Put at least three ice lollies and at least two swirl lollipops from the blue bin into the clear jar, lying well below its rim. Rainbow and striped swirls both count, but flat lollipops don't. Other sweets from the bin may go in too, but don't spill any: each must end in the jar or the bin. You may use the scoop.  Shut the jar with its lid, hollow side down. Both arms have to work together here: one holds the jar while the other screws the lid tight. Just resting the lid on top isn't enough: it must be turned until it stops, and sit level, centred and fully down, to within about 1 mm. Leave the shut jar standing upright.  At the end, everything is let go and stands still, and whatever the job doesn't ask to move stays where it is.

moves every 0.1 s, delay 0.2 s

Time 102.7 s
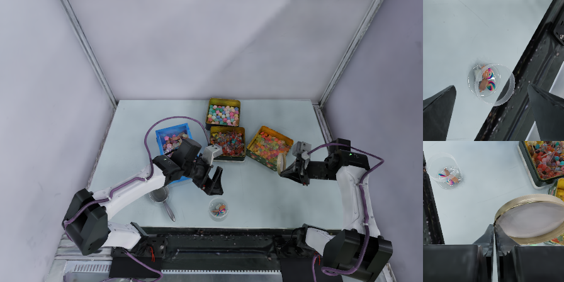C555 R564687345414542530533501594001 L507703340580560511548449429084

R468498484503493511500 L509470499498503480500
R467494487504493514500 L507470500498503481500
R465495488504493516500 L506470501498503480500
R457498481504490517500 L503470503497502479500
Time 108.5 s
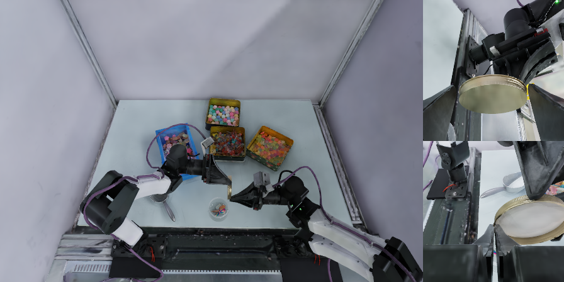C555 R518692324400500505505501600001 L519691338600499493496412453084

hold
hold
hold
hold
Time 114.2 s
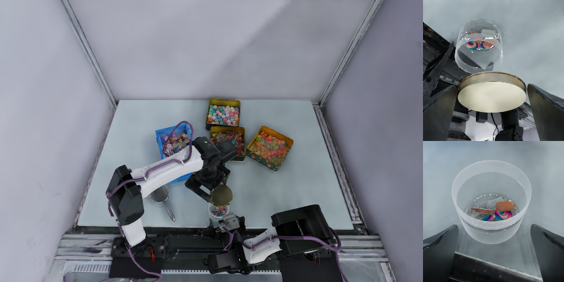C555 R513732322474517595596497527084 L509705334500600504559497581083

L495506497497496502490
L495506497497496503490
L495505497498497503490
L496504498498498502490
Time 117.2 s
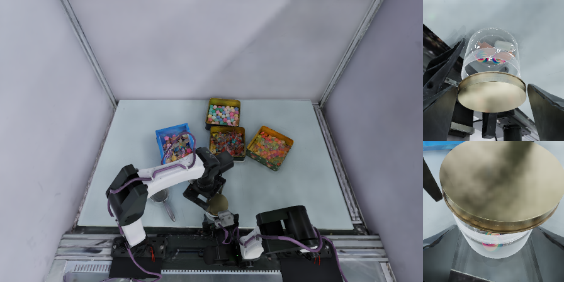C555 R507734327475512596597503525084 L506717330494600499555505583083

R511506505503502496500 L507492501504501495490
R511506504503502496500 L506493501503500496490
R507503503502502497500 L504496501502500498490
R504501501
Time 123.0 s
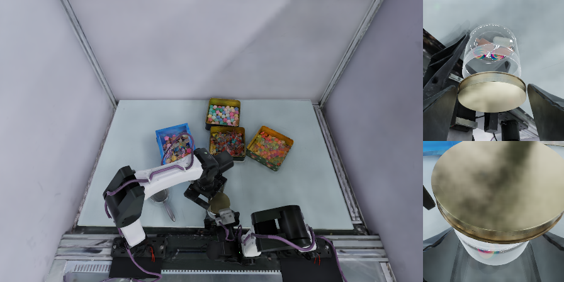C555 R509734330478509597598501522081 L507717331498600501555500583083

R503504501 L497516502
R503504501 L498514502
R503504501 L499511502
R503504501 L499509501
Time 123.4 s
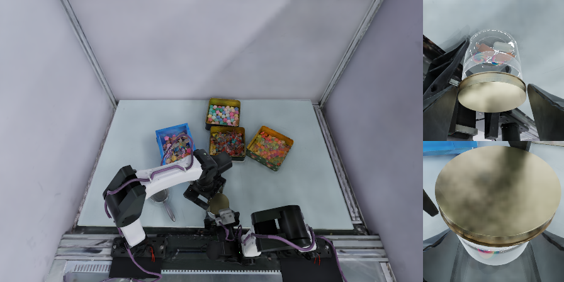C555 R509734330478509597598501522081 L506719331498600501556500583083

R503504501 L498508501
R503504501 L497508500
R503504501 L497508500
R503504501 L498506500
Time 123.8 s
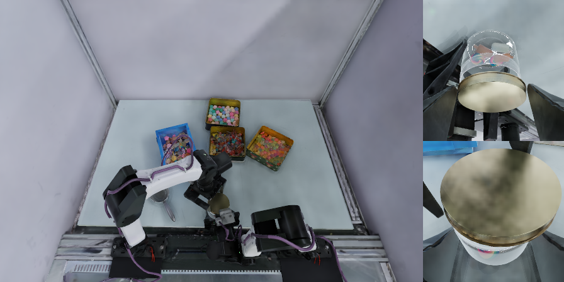C555 R509734330478509597598501522081 L507719331499600502556499583083

R503504501 L500503500
R503504501
R503504501
R503504501
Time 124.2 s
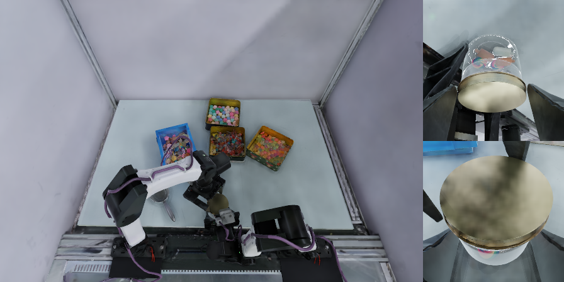C555 R509734330478509597598501522081 L506721331500600501556500583083

R503504501 L499502500500499502490
R502504501 L499507500500499503490
R503504501 L499511500500499503490
R503504501 L499514500500500503490
R502504501 L500513499
R502504501 L500511498
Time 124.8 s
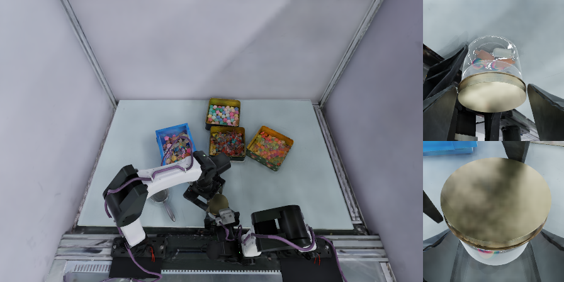C555 R509734330478510597598501522081 L506722332499600501556500583083

R502504501 L500510499499503502490
R502504501 L500510500499507502490
R502504501 L501510501499515502490
R502504501 L502509501499522503490
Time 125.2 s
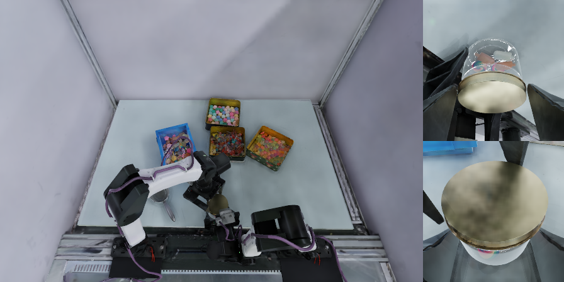C555 R509734330478510597598501522081 L506722332499600501556500583083

R502504501 L504508501499527503490
R502504501 L504508502499530503490
R502504501 L504507502499531502490
R502504501 L504506502499531502490
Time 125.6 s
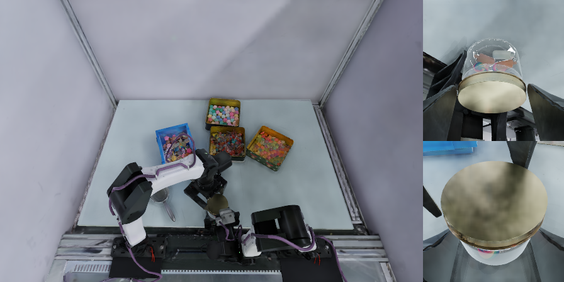C555 R509734330478510597598501522081 L506722332498600500571501570083

R502504501 L504506501499531502490
R502504501 L504505501499531502490
R502504501 L504505500500531502490
R502504501 L505505500500531502490
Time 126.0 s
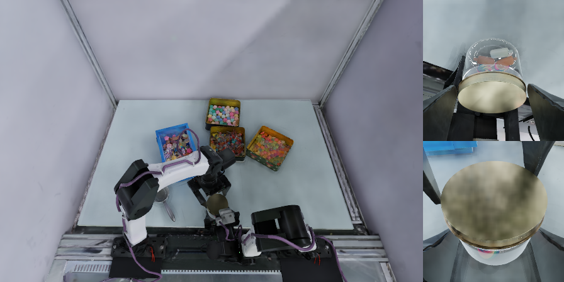C555 R509734330478510597598501522081 L507722333498600499586502551083

R502504501 L505505499500532501490
R502504501 L506504499500532501490
R502504501 L506504498500532501490
R502504501 L506504498500532502490
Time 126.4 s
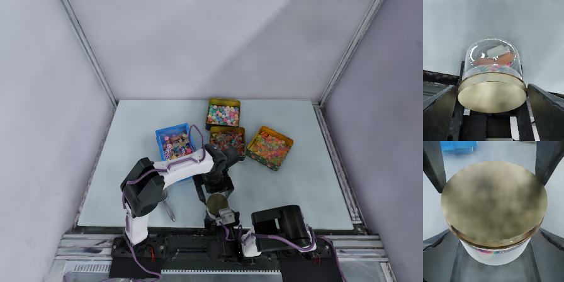C555 R509734330478510597598501522081 L508723333499600498596501527083

R502503501 L506504498500532502490
R502504501 L506504497500532502490
R502504501 L506504497500532502490
R502503501 L505504497500532502490
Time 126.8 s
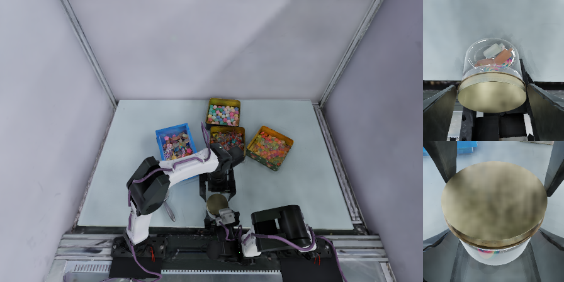C555 R509734330478510597598501522081 L509723333500600498600500500083

R502504500 L504502497500530502490
R502504501 L504501496500530502490
R502504501 L504502495500530502490
R502503501 L504502495500531502490
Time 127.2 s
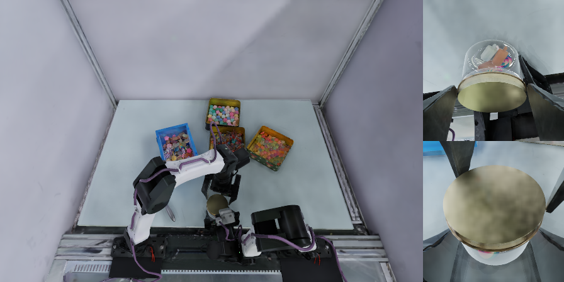C555 R509734330478510597598501522081 L510724333499600497596500472083

R502504501 L504502495500531502490
R502504501 L503502495500531502490
R502504501 L502502496500523503490
R502503501 L500502497500515503490
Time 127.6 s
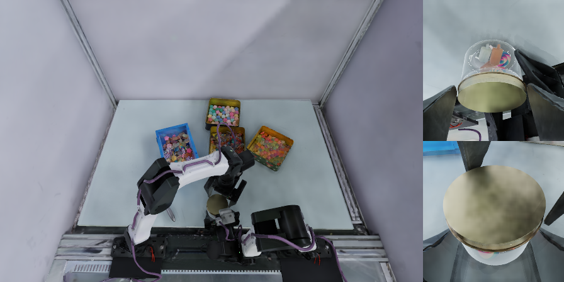C555 R509734330478510597598501522081 L511724332500600497585499448083

R502504501 L499503497500509503490
R502504501 L499503498500505503490
R502504501 L500500500500500500490
R502504501
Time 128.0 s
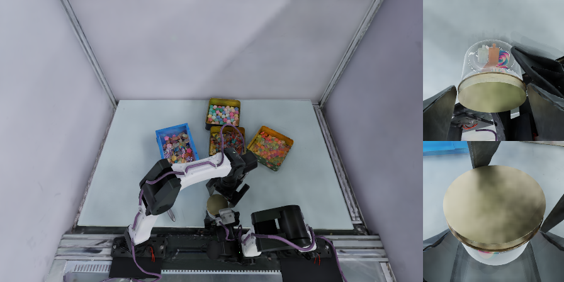C555 R509734330478510597598501522081 L512724332500600497577499436083

R502504501
R502504501
R502504501
R502504501
R502504501
R502503501
R502503501
R502504501
R502504501
R502504501
R502504501 L500500500500500500514
R502504501
R502504501
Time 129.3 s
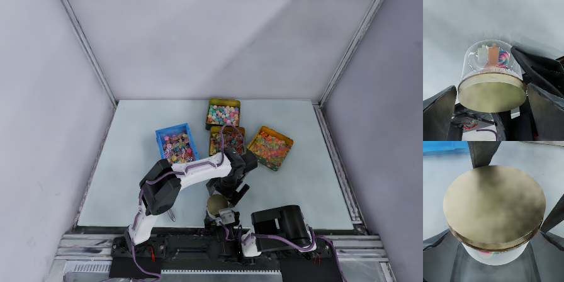C555 R509734330478510597598501522081 L512724332500600497577499436083

R502504501
R502504501
R502504501
R502504501
R502504501
R502504501 L503499504501499499500
R502504500 L507498509501498498500
R502504501 L510495513502496497500
R502504501 L513492516503495495500
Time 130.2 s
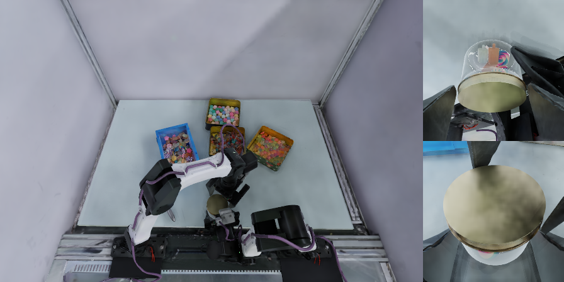C555 R509734330478510597598501522081 L511724332499600497577499436084

R502503501 L510481518503487495500
R502504501 L506473518502480496500
R502504501 L501475515502475497500
R502504501 L495480510500472498500
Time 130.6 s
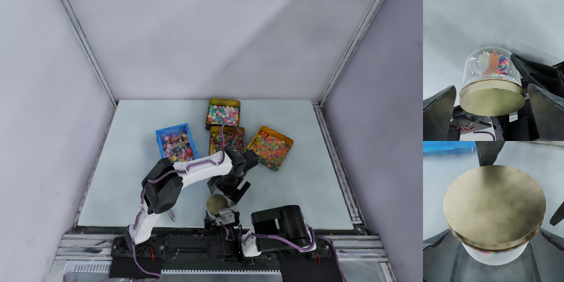C555 R509734330478510597598501522081 L514723336502600499582498442084

R502504501 L491487505500471499500
R502504501 L490488503500470499500
R502504500 L489487502500470499500
R502504500 L491484503502470497500
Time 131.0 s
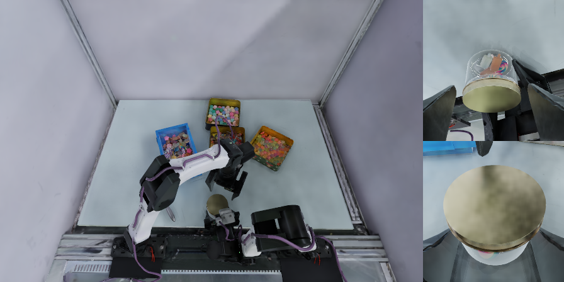C555 R509734330478510597598501522081 L512722338500600498594499465084

R502504501 L491482504502470496500
R502503501 L492483504503470496500
R502503500 L494484505503469496500
R502504500 L494486504503469496500
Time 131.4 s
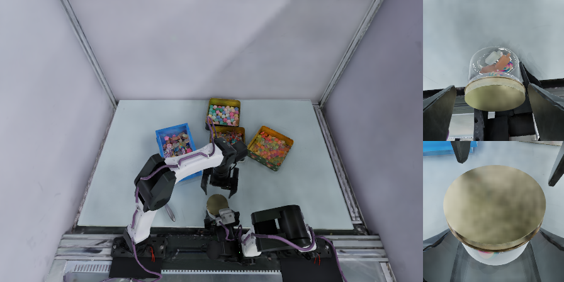C555 R509734330478510597598501522081 L509721338498600497600501491084

R502504501 L494487503503469496500
R502503501 L494487503504469496500
R502503500 L496487502504470495500
R502504500 L497488501504471495500
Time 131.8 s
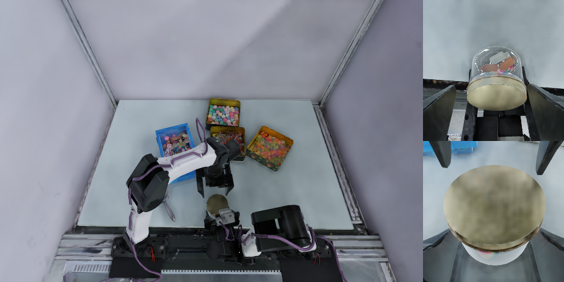C555 R509734330478510597598501522081 L506721338498600497598503518084

R502504500 L499489502504477495500
R502503500 L500490501503478496500
R502503500 L500491500503479496500
R502503500 L499491499503479496500
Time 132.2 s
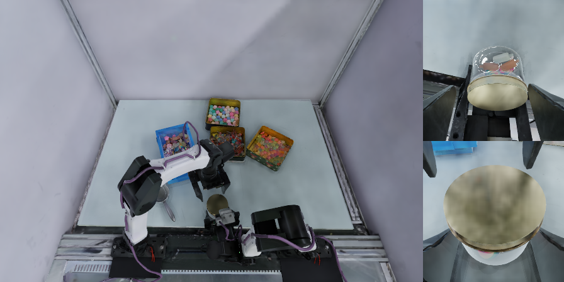C555 R509734330478510597598501522081 L505721337498600498592502540084

R502503500 L500490500503485496500
R502503500 L503488503504490495500
R502503501 L504488505503494495500
R502503501 L503489504503496496500
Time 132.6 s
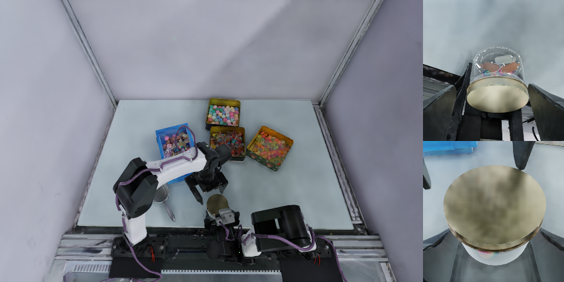C555 R509734330478510597598501522081 L504722336498600499585502553084

R502503500 L502489503503497496500
R502504500 L502489503503498497500
R502504500 L502490503502498497500
R502503501 L501493502
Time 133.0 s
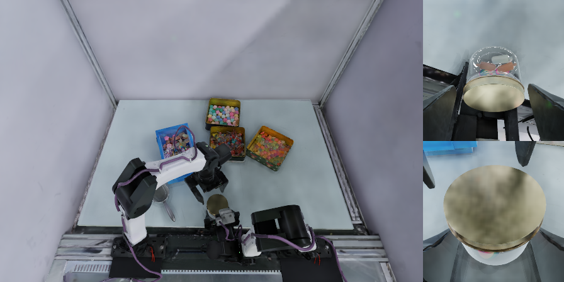C555 R509734330478510597598501522081 L504721336499600500584501555084

R502503500 L501497502
R502503500
R502503500
R502503500
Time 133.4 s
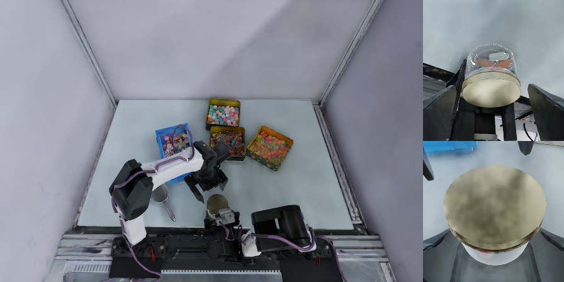C555 R509734330478510597598501522081 L504719337501600501583498556084

R502503501
R502503501
R502503500 L499504502501500501500
R502503500 L498509504
R502504501 L499512502501500502500
R502503500 L499514500
R502503500 L501514495500501503500
R502503501 L502514491499501504500
R502503501 L501512492499501504500
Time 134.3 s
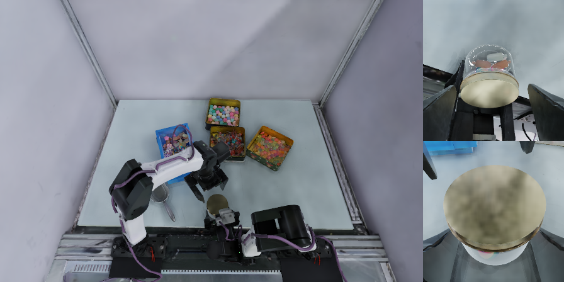C555 R509734330478510597598501522081 L505720337502600502582497556084

R502503500 L501512490499501504500
R502503500 L501512490499500504500
R502504500 L502512490499500503500
R502503500 L502512489499501503500
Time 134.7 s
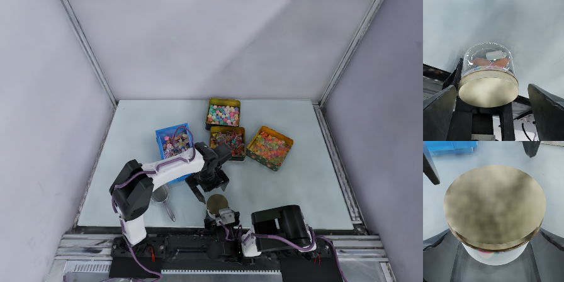C555 R509734330478510597598501522081 L506720336502600502582497556084

R502503500 L502512489499501504500
R502503500 L501512488499501504500
R502503500 L500512490499501504500
R502503500 L498512493499500504500
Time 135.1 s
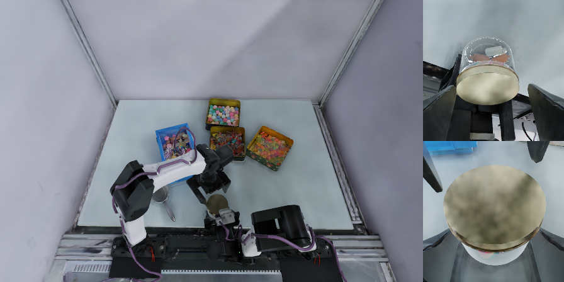C555 R509734330478510597598501522081 L507720334502600502582497556084

R502503500 L497512496499500504500
R502503500 L496512496499500503500
R502503501 L497512496499501503500
R502503500 L496512496499501503500
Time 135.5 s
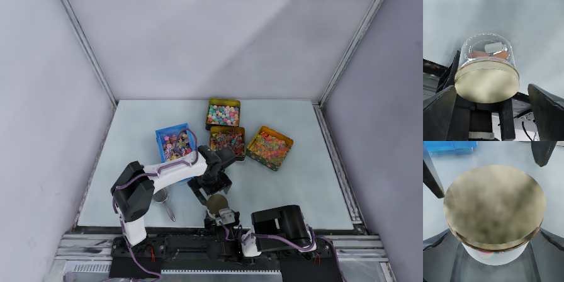C555 R509734330478510597598501522081 L508720333502600502582497557084

R502503500 L497510497500501503500
R502503500 L498508498
R502503500 L499506499
R502503500 L500503499
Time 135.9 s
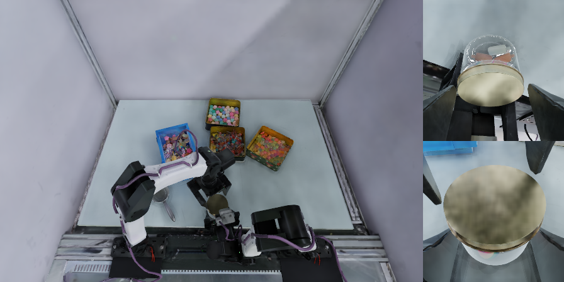C555 R509734330478510597598501522081 L507722332500600502583499556084

R502503500 L500502500
R502503501
R502503501
R502503500 L497500504
R502503500 L495499508
R502503501 L494498510
R502503501 L494497511
R502503500 L493497512
R502503500 L493494512
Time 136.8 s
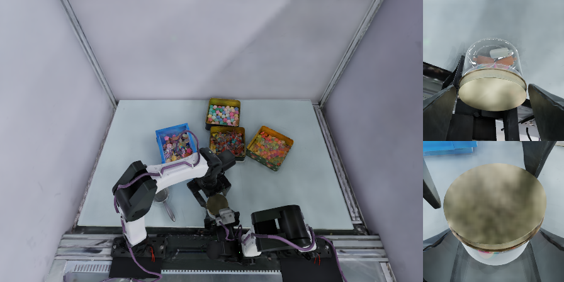C555 R509734330478510597598501522081 L507723333499600502583500556085

R502503501 L494492512
R502503501 L494492512
R502503500 L496492510
R502503500 L498492508
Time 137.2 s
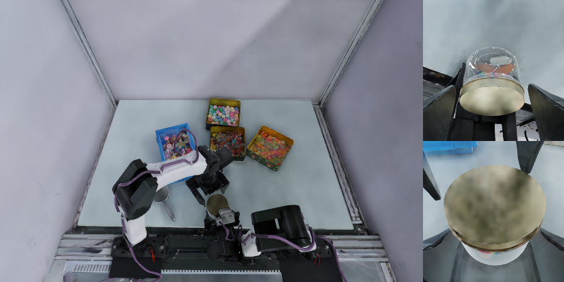C555 R509734330478510597598501522081 L505723335498600501582501557085

R502503501 L499492506
R502503501 L500492505
R502503500 L500491505
R502503501 L500491505
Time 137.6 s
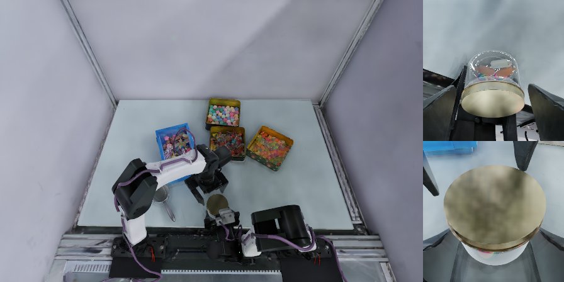C555 R509734330478510597598501522081 L504724336498600501582501557085

R502503501 L500492505
R502503500 L500493503
R502503500 L499495500
R502503501 L499497498
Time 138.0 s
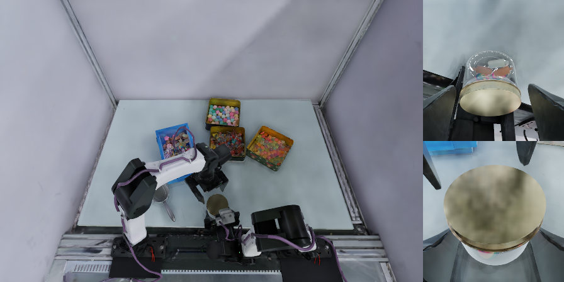C555 R509734330478510597598501522081 L505722338499600502583499556085

R502503500 L499498499
R502503500 L500498499
R502503500 L501498500
R502503501
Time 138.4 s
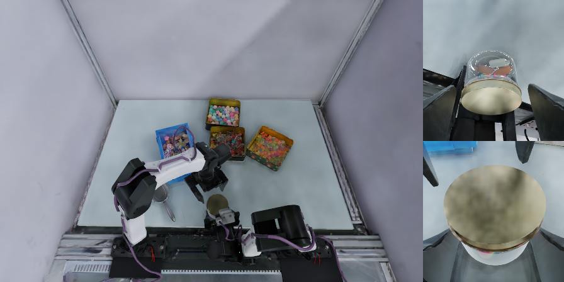C555 R509734330478510597598501522081 L504722337499600502583500556085

R502503500 L501498500
R502503500
R502503500
R502503501
R502503501
R502503500
R502503500
R502503501
R502503501 L500502500
R502503500 L499506500
R502503501 L502506497
R502503501 L504506493
R502503500 L505506490
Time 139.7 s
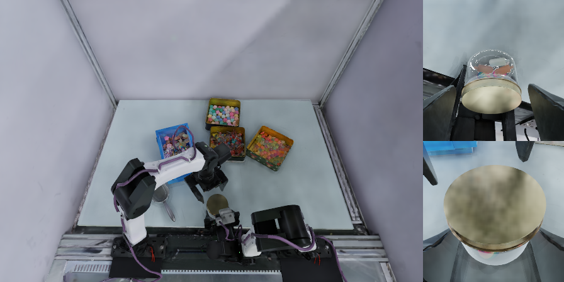C555 R509734330478510597598501522081 L504722338499600502583499556085

R502503500 L506506489
R502503500 L506506488
R502503500 L505507489
R502503501 L505507489
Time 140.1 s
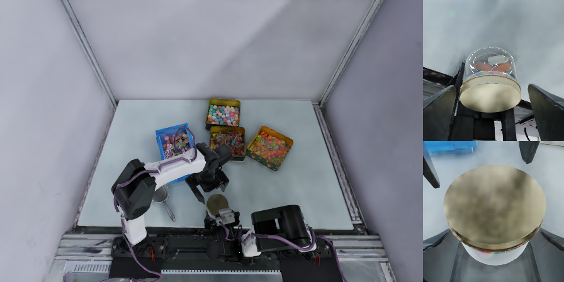C555 R509734330478510597598501522081 L505721336499600502583499555085

R502503500 L505507489
R502503500 L503507490
R502503500 L501507493
R502503500 L500507495
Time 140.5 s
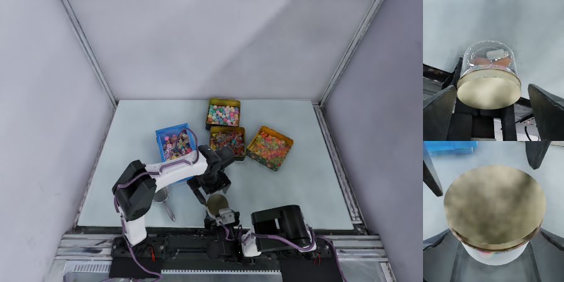C555 R509734330478510597598501522081 L507721334500600503583499555085

R502503500 L499507496
R502503500 L499507496
R502503500 L499507496
R502503500 L500506496
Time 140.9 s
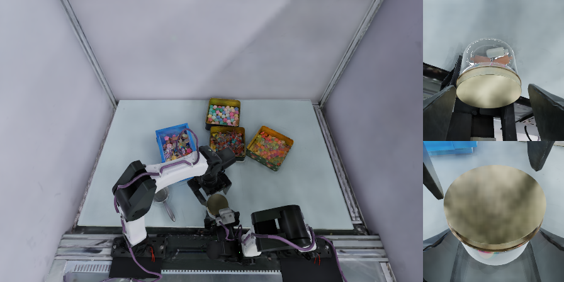C555 R509734330478510597598501522081 L507721334500600503583499555085

R502503500 L501504497
R502503500 L501504498
R502503500 L500504498
R502503500 L500504498
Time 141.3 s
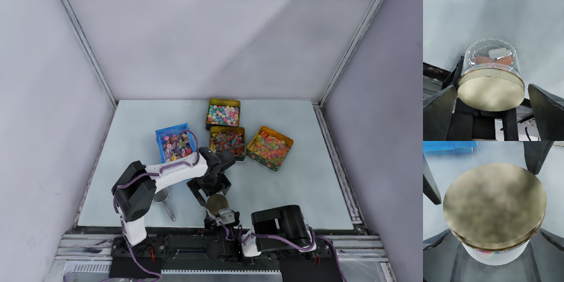C555 R509734330478510597598501522081 L507722333499600502583499556085

R502503500 L500503499
R502503500 L500503499
R502503500
R502503500
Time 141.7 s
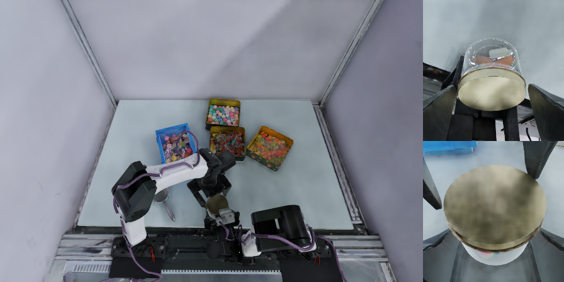C555 R509734330478510597598501522081 L507723332499600503583499556085

R502503500
R502503500
R502503500
R502503500
R502503500
R502503500
R502503500
R502503500
R502503500
R502503500
R502503500
R502503500 L501497501
R502503500 L501496501500500501480
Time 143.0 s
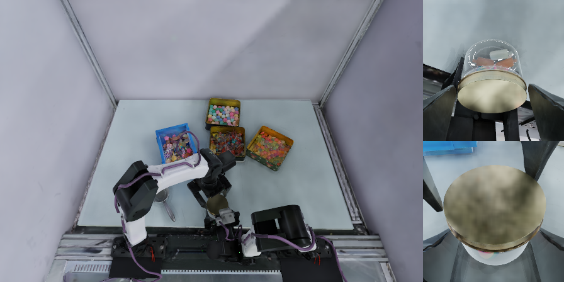C555 R509734330478510597598501522081 L507724332498600502583500556085

R502503500 L501498501500500502480
R502503500 L501500501500500502482
R502503500 L501500501500500501482
R502503500 L501501501500504501482
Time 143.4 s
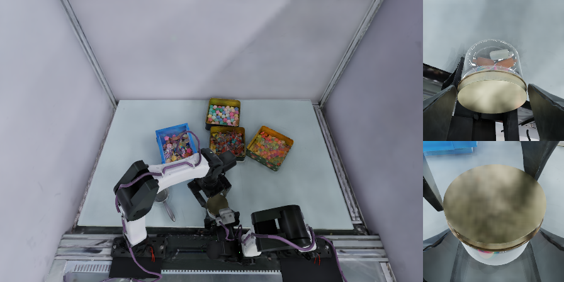C555 R509734330478510597598501522081 L507724332497600501583502556084

R502503500 L502502502500508501490
R502503500 L503503503500516501490
R502503500 L504504503500522500490
R502503500 L504505503500526500490
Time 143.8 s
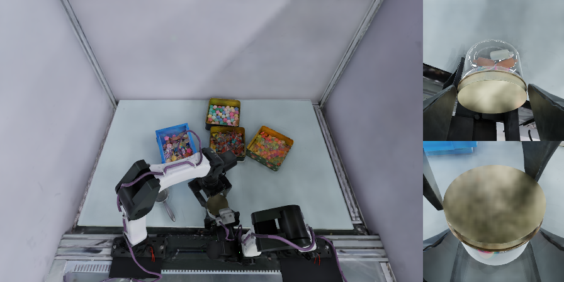C555 R509734330478510597598501522081 L507724332497600501585503552084

R502503500 L504507502500529500490
R502503500 L504507501500530501490
R502503500 L504507501500532501490
R502503500 L504507500500532501490
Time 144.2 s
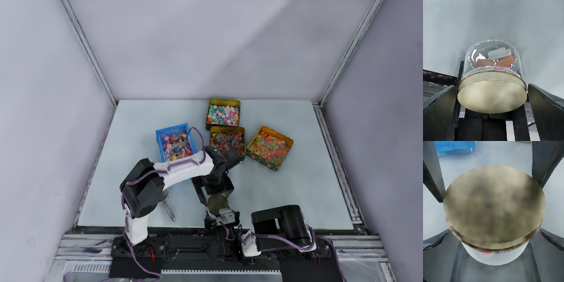C555 R509734330478509597598501522081 L508724333498600500595502532084

R501503500 L503507500500532501490
R501503499 L503509499500533501490
R502503499 L503510499500533502490
R502503499 L503510498500533502490
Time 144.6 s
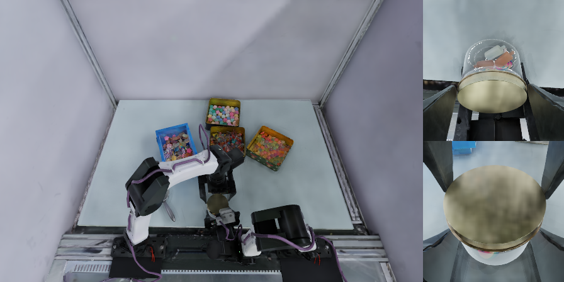C555 R509734330478509597598501522081 L509724333499600500600501505084

R501503499 L503509498500532502490
R501503499 L503508498500532502490
R501503499 L503508498500532502490
R501503499 L503507497500532502490
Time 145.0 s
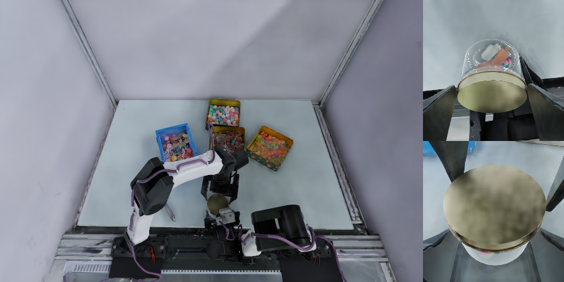C555 R509734330478509597598501522081 L510724333500600500598500480084

R501503499 L502509497500532502490
R501503499 L502509496499533502490
R501503499 L502510496499533503490
R501503499 L501510497499525503490
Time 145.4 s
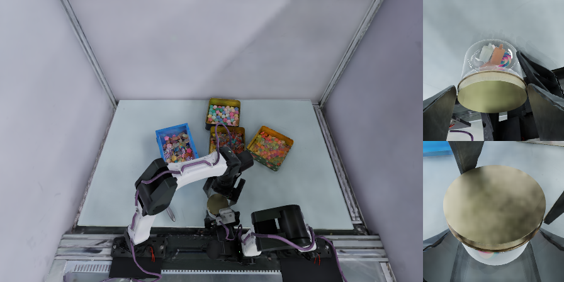C555 R509734330478510597598501522081 L511724333500600500589500454084

R501503499 L499509497499517503490
R501503499 L498509498499510502490
R501503499 L498509498499507502490
R501503499 L500500500500500500490
